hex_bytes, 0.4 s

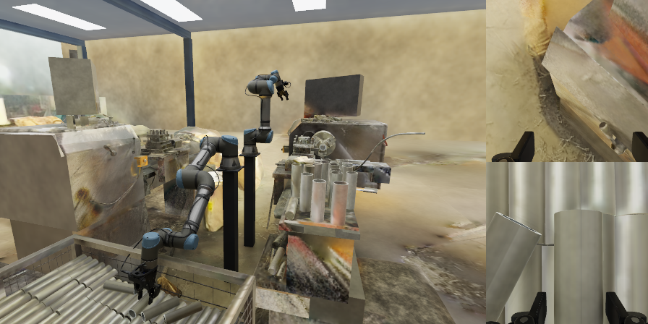R -460 907 1089, -15 98 -9, -93 -11 36, 57. L 444 -23 2892, 43 88 20, 47 -3 -88, 87. Camera 1384, 0 22 98, 100 0 0

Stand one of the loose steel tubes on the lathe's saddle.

80F8058087EE8187FE5BB800800800800800800004
